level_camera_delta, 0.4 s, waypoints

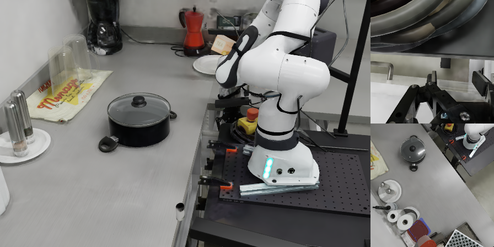R 201 1001 1470, 10 89 -45, -98 16 10, 58. Camera 947, 0 53 85, 100 0 0

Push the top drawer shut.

R516498564528498489501
